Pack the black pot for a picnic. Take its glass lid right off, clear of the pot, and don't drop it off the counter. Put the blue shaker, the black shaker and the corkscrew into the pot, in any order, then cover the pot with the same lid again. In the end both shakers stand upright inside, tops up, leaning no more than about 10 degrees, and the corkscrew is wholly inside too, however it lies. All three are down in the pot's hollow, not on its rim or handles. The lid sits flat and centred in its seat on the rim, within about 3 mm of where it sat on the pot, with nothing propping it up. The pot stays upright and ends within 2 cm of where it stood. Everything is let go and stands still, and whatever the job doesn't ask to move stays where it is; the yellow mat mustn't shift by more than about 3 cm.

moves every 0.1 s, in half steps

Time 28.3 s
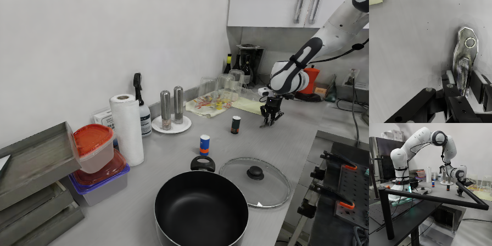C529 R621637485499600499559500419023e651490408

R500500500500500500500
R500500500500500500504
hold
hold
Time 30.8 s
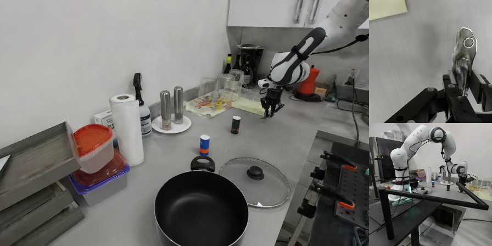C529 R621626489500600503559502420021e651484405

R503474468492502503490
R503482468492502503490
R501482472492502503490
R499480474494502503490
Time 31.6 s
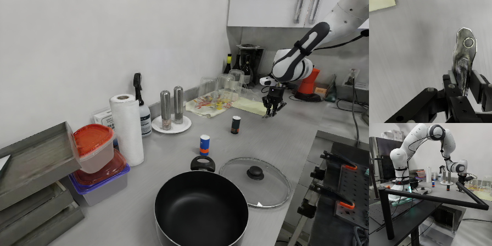C529 R621623485499600499558500418021e653481403

hold
R500506502
R498506504
R499504506
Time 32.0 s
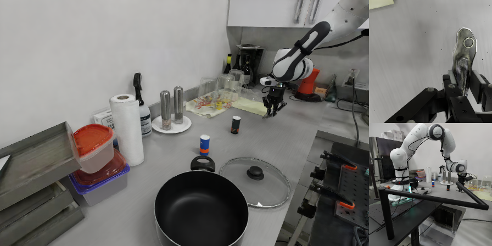C529 R621623484499600499558500419021e653480402

R499504506
R499504506
R499504506
R499504506
R499504506
R499504506
R499504506
R499504506
R499504506
R499504506
R498504504
hold
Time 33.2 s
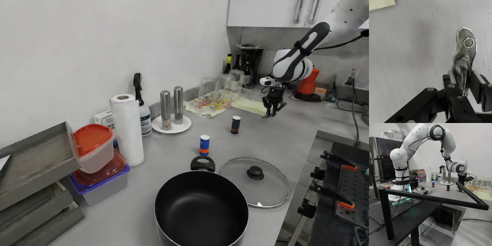C529 R621623485499600499558500419021e653481403

hold
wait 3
R488496485502502500490
R479494468502506500490
R462490444500512500490
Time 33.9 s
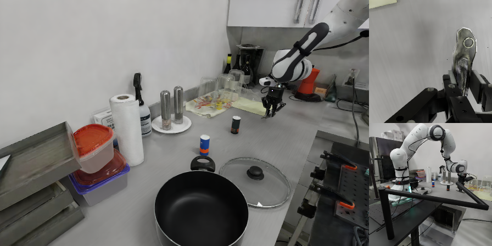C529 R619624485498600499558500419021e652481403

R450484421500518500490
R446476407500520498490
R461470420502516498490
R465466417502518498490
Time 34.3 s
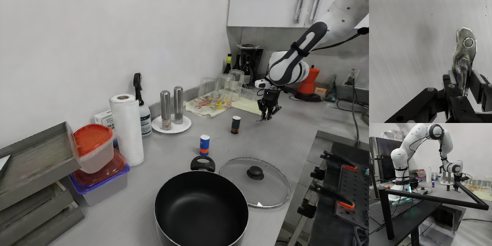C529 R610624476497600498553500415021e648478401

R469466415502520498490
R466466405502522496490
R473470418502518496490
R471468417502520496490
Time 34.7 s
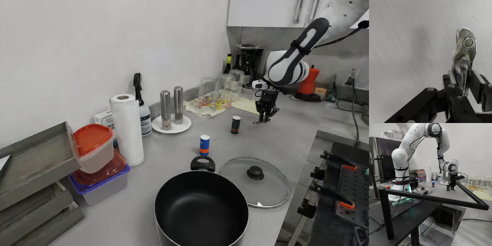C529 R603622465497600498547499411021e644473397

R471468415504522496490
R466468409504522496490
R476470422504518498490
R474468420504518498490
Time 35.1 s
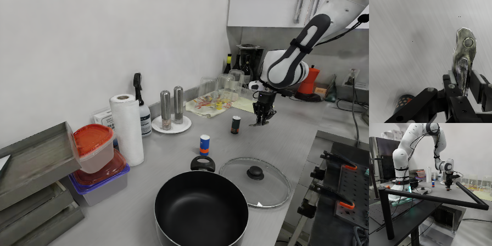C529 R596621455497600498540499408021e640469392

R473468418504520498490
R469468413504524498490
R476470424504520498490
R474468422504520498490
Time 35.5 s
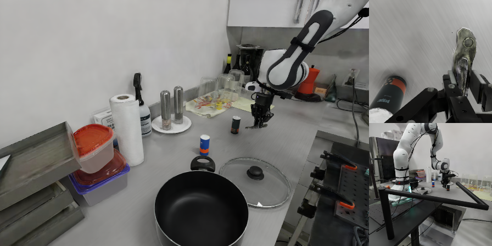C529 R589619445497600498532499405021e636466388

R472468421504520498490
R467468415504522498490
R476470428504518498490
R474470426504520498490
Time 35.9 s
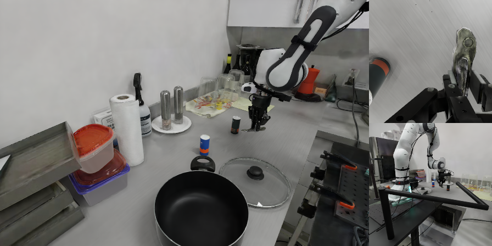C529 R582617435498600498525499403021e632463383

R474470424504520498490
R469470417504522498490
R476472428504518498490
R474470426504520498490
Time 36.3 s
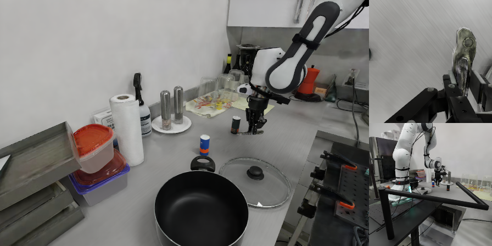C529 R575615425498600498518499402021e629461378

R472470426504522500490
R468470421504522500490
R477472432504518500490
R475472430504518500490
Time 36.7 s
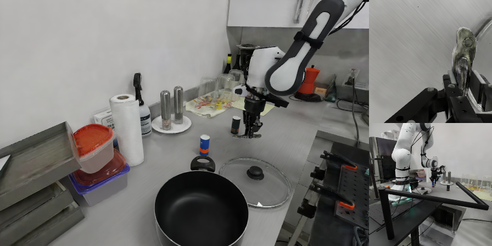C529 R568614415498600498511499401021e626459373

R472470428504520500490
R468470421504522500490
R477472432504520500490
R475472430502520498490
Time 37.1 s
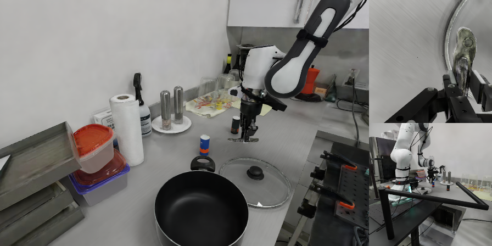C529 R561612405498600499503499400021e623458369

R474472428502520498490
R470472423502522498490
R479474432502518498490
R476472428502520498490
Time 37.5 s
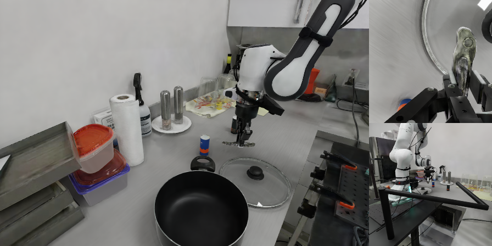C529 R554610396497600499495499400021e621457365

R476472426502520496490
R471470419502522496490
R479472432502518496490
R475472430502520496490
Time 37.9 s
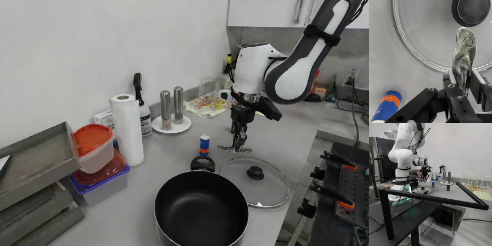C529 R547609386497600499488499401021e618456360

R473472430502520496490
R464470423502522496490
R471474437502518496490
R467472435502518496490
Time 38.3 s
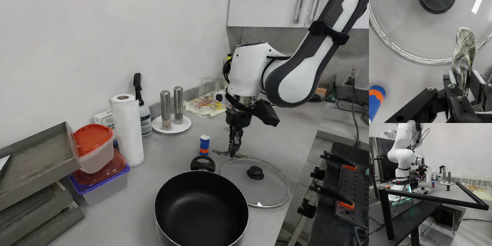C529 R541607376497600499480499402021e616456356

R467474433502520496490
R460472428502522496490
R469476439502520496490
R467476437501520494490
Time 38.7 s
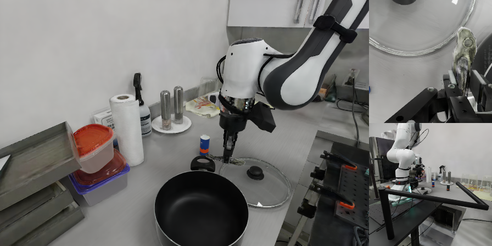C529 R534604366497600500473499404021e615456352

R465478435501520494490
R458480428502522496490
R465484437500518496490
R463488435500518496490
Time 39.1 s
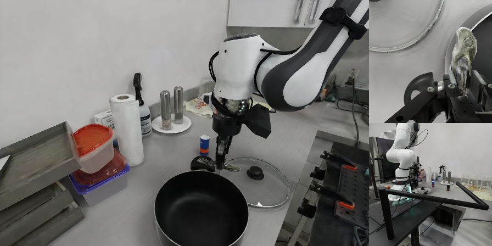C529 R528601356497600500466499406021e613456349

R461490434499520494490
R454490428499522494490
R462492440501518494490
R459496436501520494490
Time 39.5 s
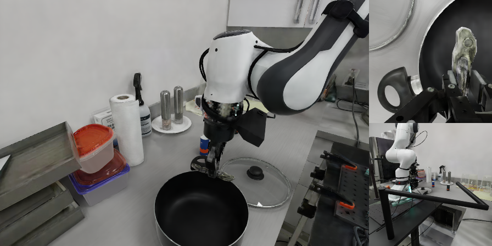C529 R521600346497600500459499409021e610457346

R457500434502520496490
R452504429502522496490
R462506442502518496490
R464524447501518494490
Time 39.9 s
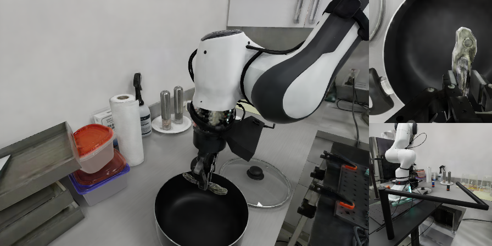C529 R514600335497600499452497412021e605460343

R465544453503520494490
R461558452503522494490
R470552465504518496490
R478566480506516495490
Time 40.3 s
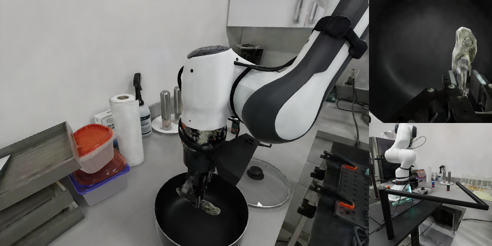C529 R510606327498600497445497417021e599465341

R485578495506518497490
R486592503506518499490
R488578505506516499490
R490580505506510499490
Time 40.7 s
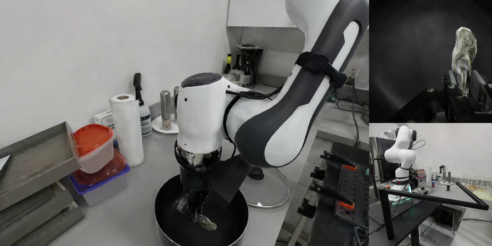C529 R509618326500600498439498421021e592472341

R490572505506506501490
R491566507506504501490
R495558507506504501490
R495550507506504501490
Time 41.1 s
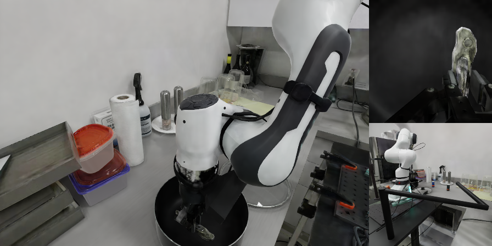C529 R509627326500600498438498421021e587478340

R495538507506502501490
R495532507506502501490
R497526506506502501490
R497524506506502501490
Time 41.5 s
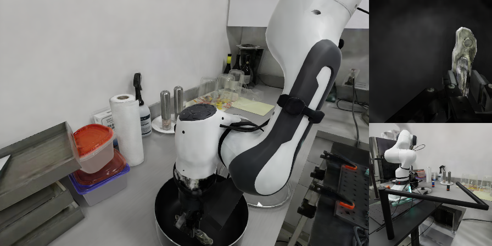C529 R508632326500600498438498421021e585481340

R499522506506502501490
R499522506506504501490
R499520506506504501490
R499516506506502501490
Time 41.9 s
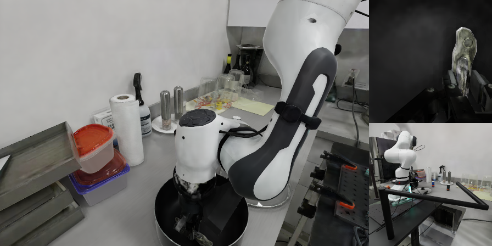C529 R508634326500600498438499422021e584483340

R499510506
R499506506
R499502506
R501502506
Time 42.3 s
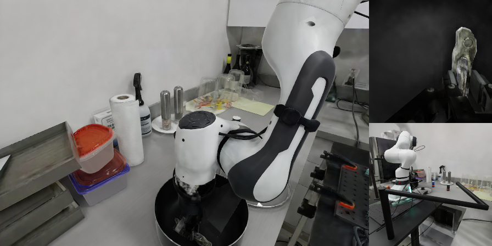C529 R508635326500600499438499421021e583484339

R500502504
hold
hold
hold
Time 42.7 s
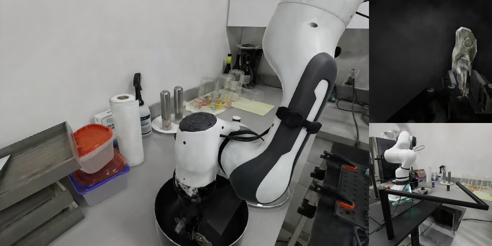C529 R508635327499600501438500422021e583484339

hold
hold
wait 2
R502498500498500500521
R502498500498500500521
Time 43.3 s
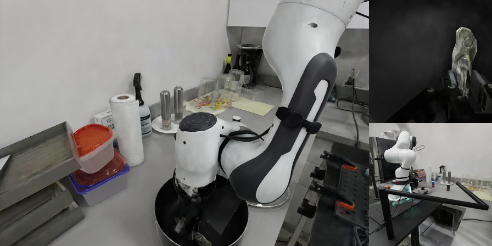C529 R508635327499600501438500422025e583484339

R502478500498500500521
R502460500498500500514
R504412502498500498505
R506370503
